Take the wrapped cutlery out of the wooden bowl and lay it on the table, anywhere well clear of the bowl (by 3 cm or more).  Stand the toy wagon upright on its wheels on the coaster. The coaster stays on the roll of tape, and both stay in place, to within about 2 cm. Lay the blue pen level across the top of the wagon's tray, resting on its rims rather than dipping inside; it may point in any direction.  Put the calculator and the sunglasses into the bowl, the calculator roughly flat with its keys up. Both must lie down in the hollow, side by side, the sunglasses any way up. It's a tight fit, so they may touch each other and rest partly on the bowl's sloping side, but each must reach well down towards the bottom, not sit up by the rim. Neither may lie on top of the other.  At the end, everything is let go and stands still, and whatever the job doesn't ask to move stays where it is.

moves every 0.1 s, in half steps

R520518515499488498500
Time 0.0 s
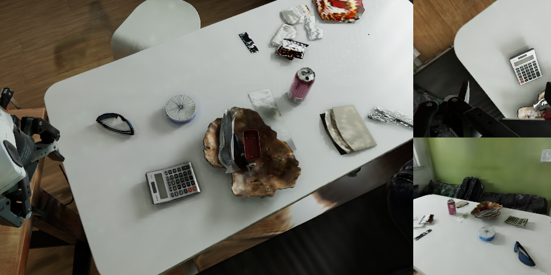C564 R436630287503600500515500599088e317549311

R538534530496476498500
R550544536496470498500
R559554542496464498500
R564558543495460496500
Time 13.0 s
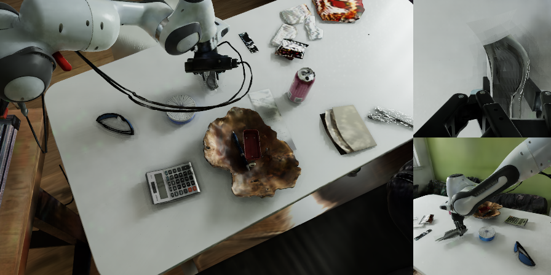C564 R505727418514599501401514501044e402623354

R508514504498506497490
R507508503498506497490
R505502504498506497490
R506496505498506497490
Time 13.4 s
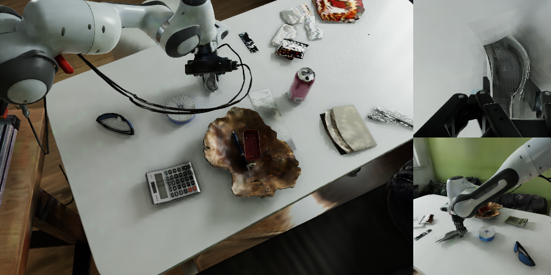C564 R505729418514599501401514502044e402625354

R506494505498504497490
R506494505498504497490
R505496504496504498490
R504496502496504498490
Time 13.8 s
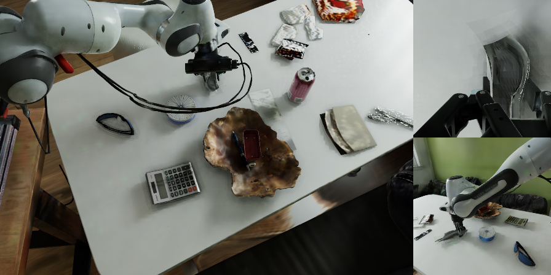C564 R505728419515599500401515503044e401626355

hold
hold
hold
hold
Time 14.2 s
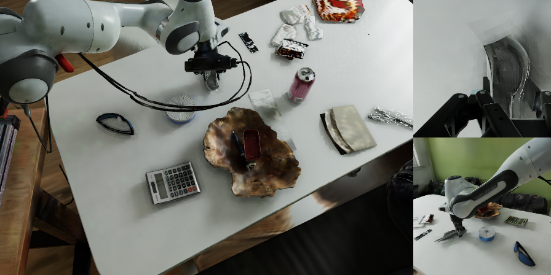C564 R505728419516599499401516503044e401627355

hold
hold
hold
hold
R499500498500500500521
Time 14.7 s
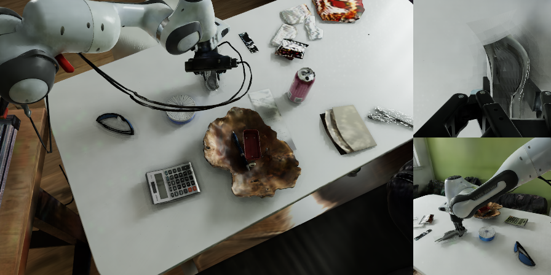C564 R506728419516599499401516503044e401627355

R499500498500500500521
R499500498500500500521
R500500500500500500513
hold
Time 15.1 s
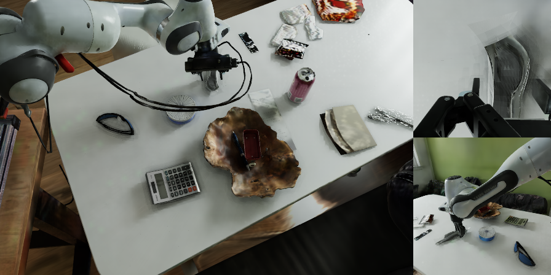C564 R506728419516599499401516503065e401627355

hold
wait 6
R492454499
R484406499
R487370478
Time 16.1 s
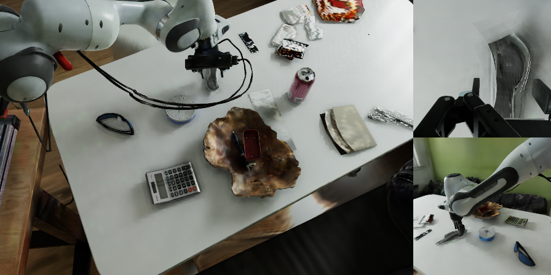C564 R507723420517599499401517504065e401623355

R487350453
R492382423501498504500
R497424402499496506500
R499462395500494507500
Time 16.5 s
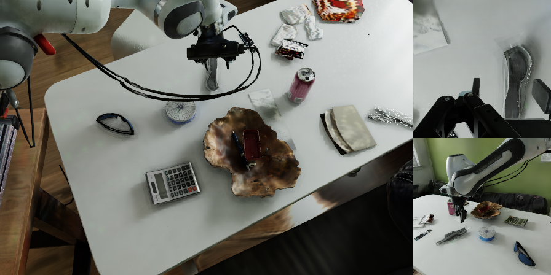C564 R510706410518598499402518505065e401608351

R494488421500492507500
R498494431503492505500
R504494436504490502500
R514488429506490501500
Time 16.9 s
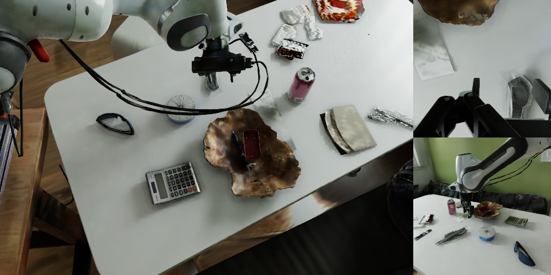C564 R513706397516599497401516504065e402604345

R510488444506492501500
R515486441506492501500
R516484440507492500500
R520484432508490501500
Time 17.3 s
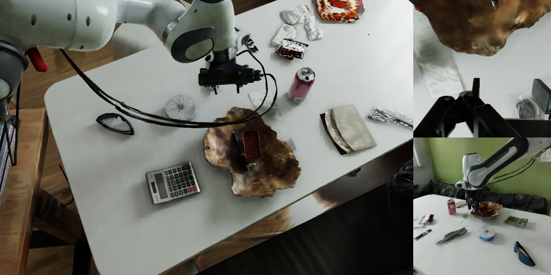C564 R517705386516599497401516503065e404603340

R514486446508492501500
R515486445508492501505
R516486442508492501505
R521486436508492501500
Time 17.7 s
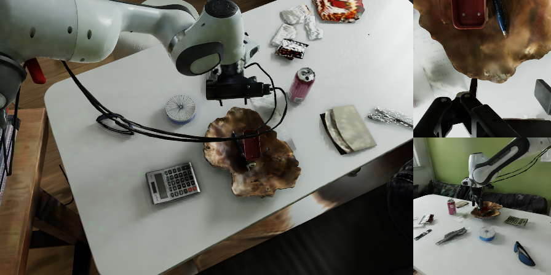C564 R522704374515599497401515502070e405602335

R516486450508492501500
R519486447507492500500
R522484445507492500500
R526484440507492500500
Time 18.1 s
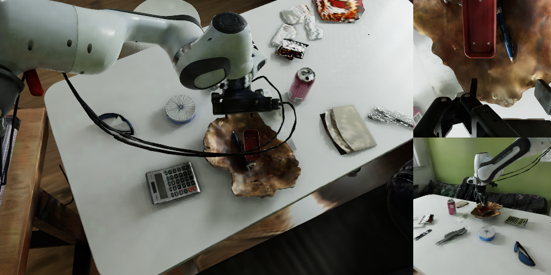C564 R525703364515599497401515501070e407602331

R523484452510492500500
R522486458510492500500
R520488466508492501500
R519490475508492501500
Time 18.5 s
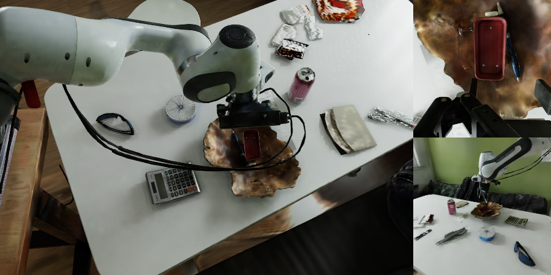C564 R529702355516599498401516500070e407602327

R516494481508494501500
R515498487508494501500
R513500491508494501500
R511500495507494503500
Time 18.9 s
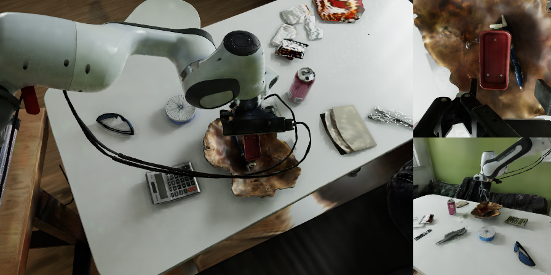C564 R530701350516599498401516500070e408603325

R512500496507494503500
R510500498508494501500
R512500496507494500500
R510500500508494501500
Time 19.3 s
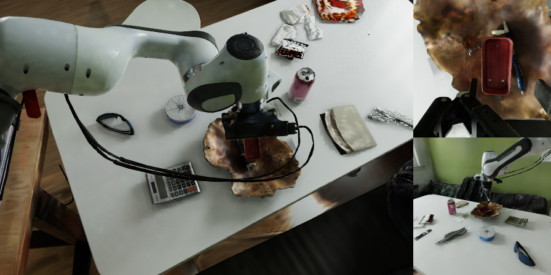C564 R531701348516599498401516500070e408604324

R508500504508494501500
R507500510508494501500
R504500512507494500500
R504500512507494500500
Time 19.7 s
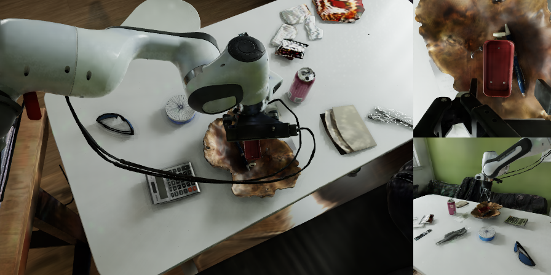C564 R532701347516599499401516500070e409604324

R502500513506494501500
R504500509506494501500
R503500505
hold
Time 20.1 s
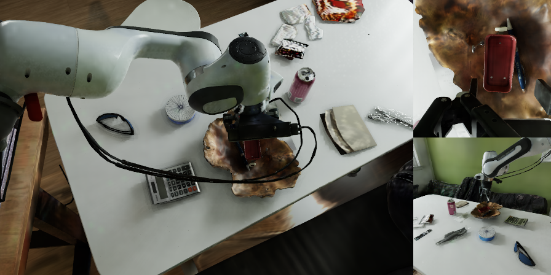C564 R532701349515599502401515498070e409605323

hold
hold
hold
hold
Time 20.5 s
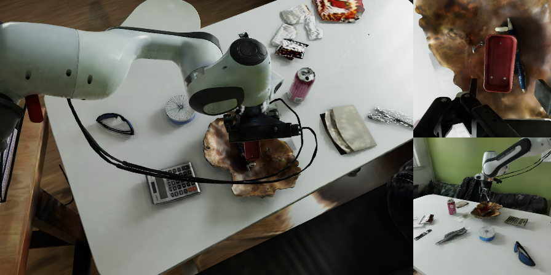C564 R532701348515599502401515497070e409606323

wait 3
R503530500
R508556501
R508556501
R514564502
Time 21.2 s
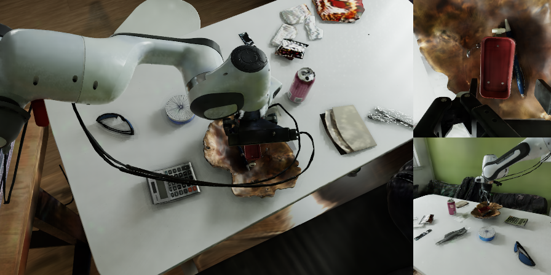C564 R532707348513599502401513498070e410609323

R520560503
R521546505
R523540505498498494500
R523534505500498493500
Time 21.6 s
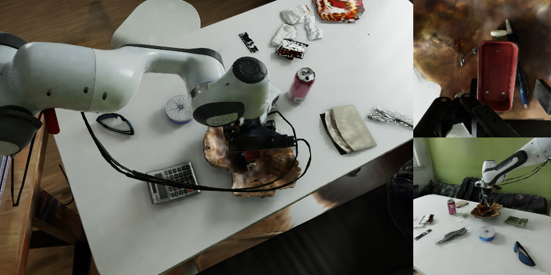C564 R532714348512599502401512498070e412615323

R522530504500498493500
R520524503498500494500
R520520503498500494500
R518518505498500494500
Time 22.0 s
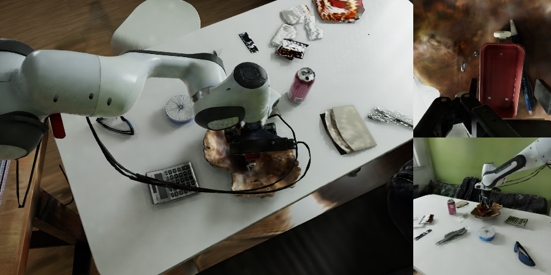C564 R533718349513599503401513498070e412620324

R517520503498500494500
R514520502
R514520502
R514514502
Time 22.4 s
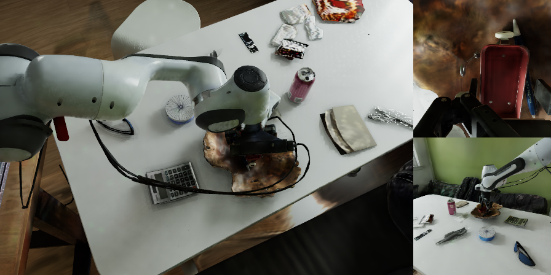C564 R534721349513599503401513498070e412622324

R514508502
R513504501
R511502502
R510500500
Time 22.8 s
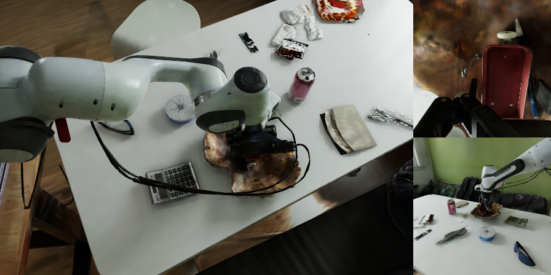C564 R534721349513599503401513498070e413624324

R508500501
R507502500
R506502498
R505502497
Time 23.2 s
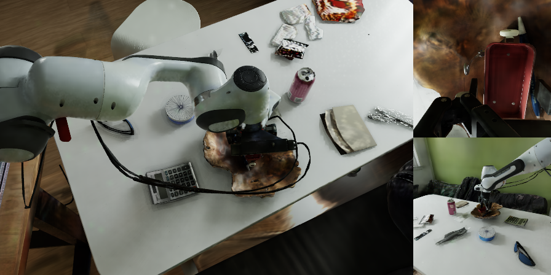C564 R535721349514599503401515497070e412624324

R505502497
R502500496
hold
hold
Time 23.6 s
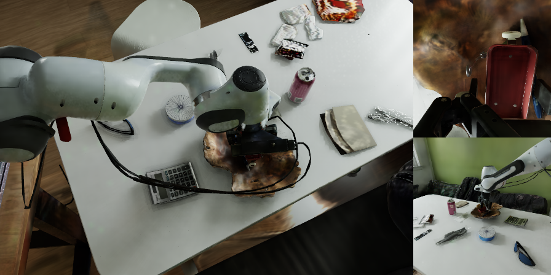C564 R536722349515599502401515497070e412624325

hold
hold
R498500501500500500460
R498500501500500500460
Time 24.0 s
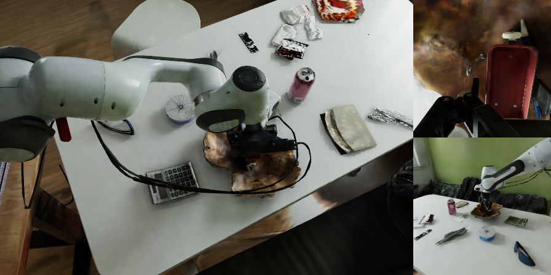C564 R536722349515599502401515497061e412624325

R498500501500500500460
R498500501500500500460
R498500501501500502460
R498500501501500502460
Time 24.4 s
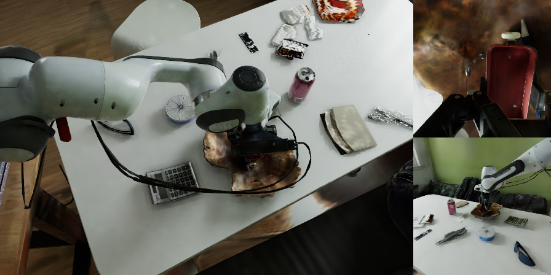C564 R536722349516599502401516497050e412624325

R498500501501500502460
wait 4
R493468500
R487436499
R480406499
R470386499
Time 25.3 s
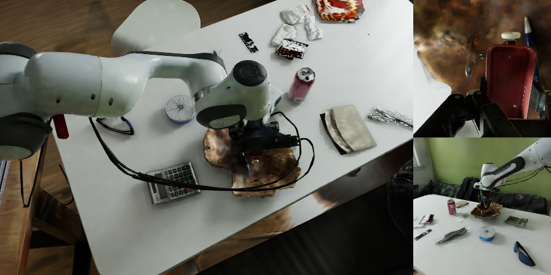C564 R537715350517598502402517497050e412620325

R440390515501498504490
R413402532499494506490
R393436549497492507490
R387464555498490504490
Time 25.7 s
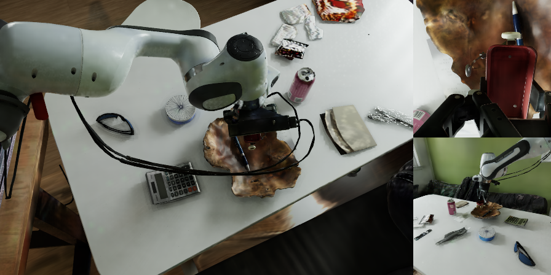C564 R531702356516599504402516493050e409605325

R390484553497490502490
R391494550497490502490
R393496546497490502490
R399492544497490500490
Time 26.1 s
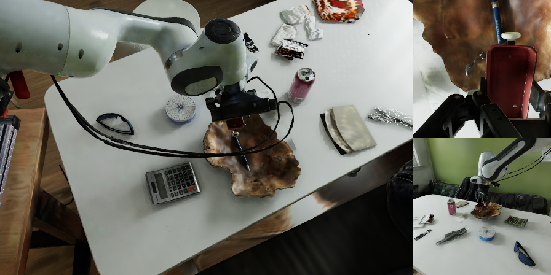C564 R519703367514599505402515487050e404595328

R402488545497490500490
R403486546499490498490
R406486544499490498490
R406486544498490497490
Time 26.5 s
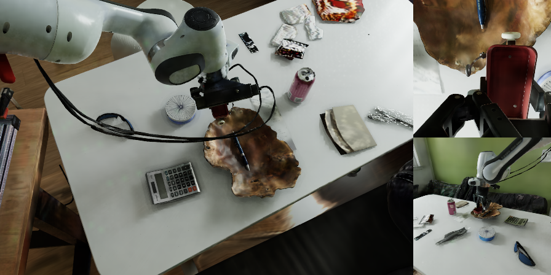C564 R508703376513599506403514481050e400589330

R408488543498490497490
R411488541498492497490
R428486524498494497490
R438486517
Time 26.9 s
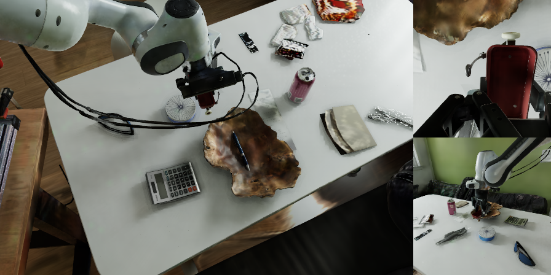C564 R498703385513599506404514476050e397584332

R448486510498496497490
R453486509
R457488508
R460488506498498497490
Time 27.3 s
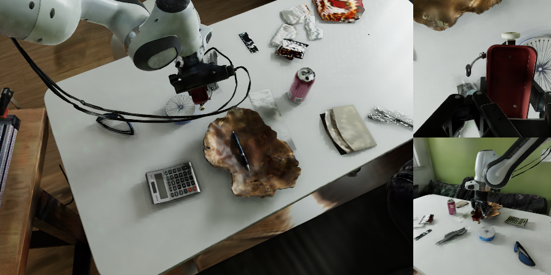C564 R493703388513599506404514474050e395582333

R465488503
R468486500
R470486499500498497490
R471486501
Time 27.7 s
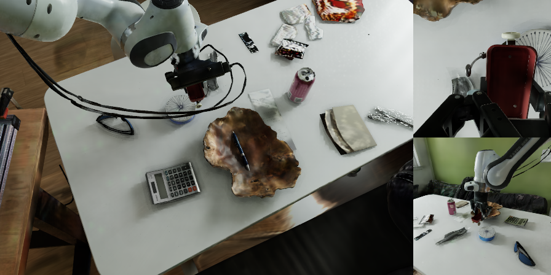C564 R490703391513599506405514472050e394581334

R472486498
R477488495
R480488492
R483488490
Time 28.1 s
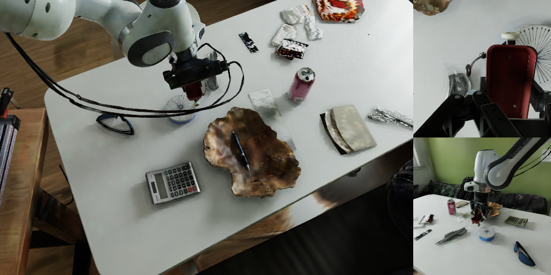C564 R489704392512599506405514472050e393580334

R485486489
R485486489
R486486488
R486488488
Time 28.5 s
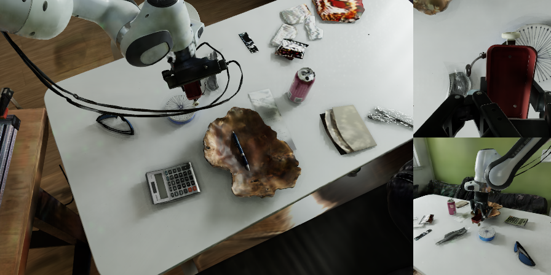C564 R488702392513599507405515472050e392579334

R489492488
R493498490
R498502494
R502504496
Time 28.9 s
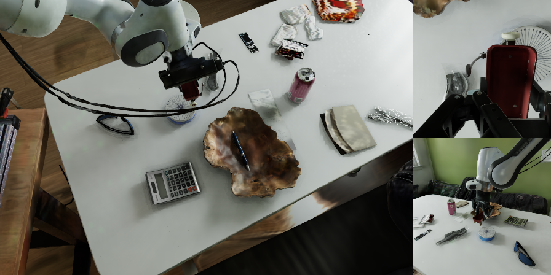C564 R487701390514599506405515472050e391577333

R503504500
R504504502
R505502504
R505502504
R505502504
R505502504
R505502504
R505502504
R483516500
R465528495
R462530495
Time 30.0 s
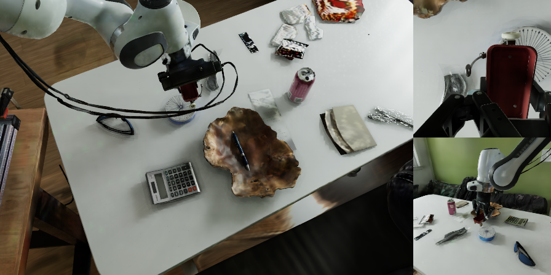C564 R485703390514599506405515472050e391577333

R457536494
R460536492
R467528491
R474528491
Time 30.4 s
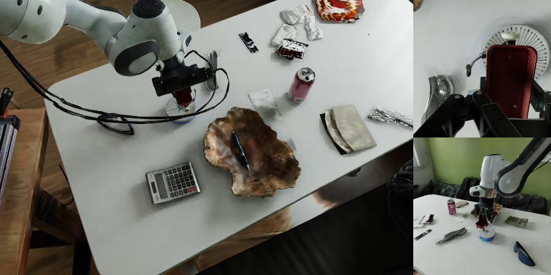C564 R481708389514599507405515472050e391577334

R483528493
R487528495
R490524497
R493522497
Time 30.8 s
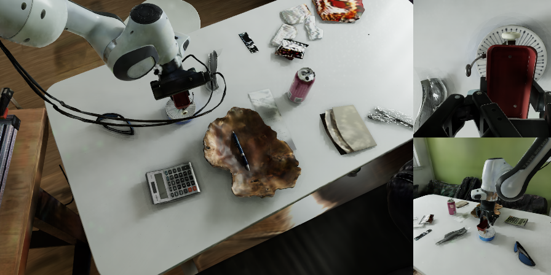C564 R479712389514599506405515472050e391578334

R494522499
R496520498
R496520498
R496520498
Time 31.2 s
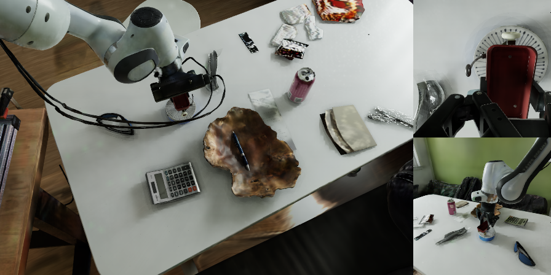C564 R479714389514599506405515472050e392579334

R497516500
R497512500
R497508500
R499504498
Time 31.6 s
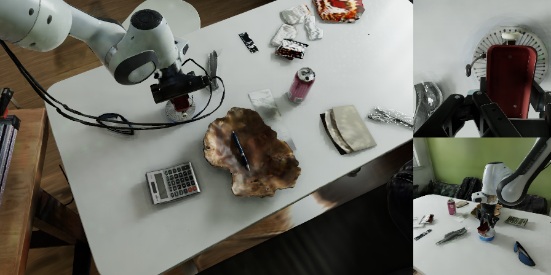C564 R479715389514599506405515472050e393580335

hold
hold
hold
hold
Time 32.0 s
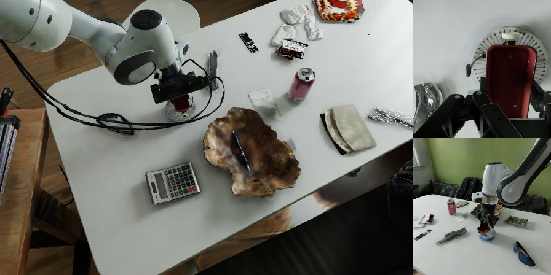C564 R479715388514599506405515472050e392580335

hold
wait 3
R500500500500500500519
R500500500500500500519
R500500500500500500519
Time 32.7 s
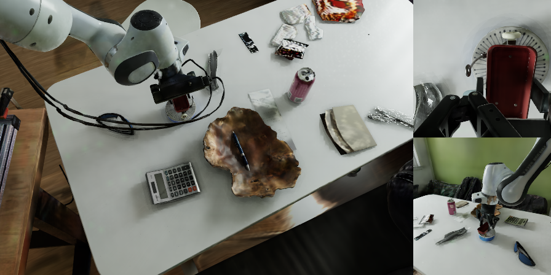C564 R479716389514599506405515472062e393580335

R497500500500500500512
hold
hold
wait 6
R493452497
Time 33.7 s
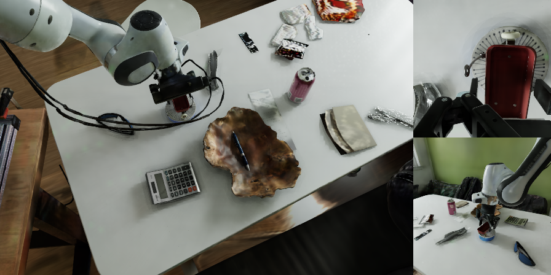C564 R479716389514599506405515472069e392579335

R487404495
R502380474498498501496
R512372455497498507500
R531412436497498510490
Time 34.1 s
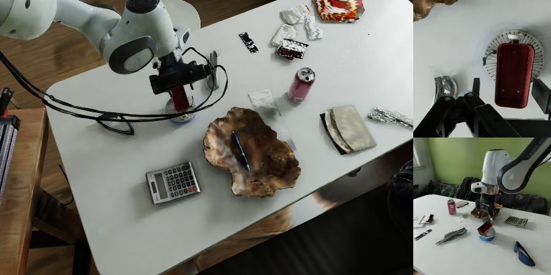C564 R482701386516598505405517473063e388574332

R546456431498496511493
R559496434499494513495
R547512459499494513500
R556520468502494513492
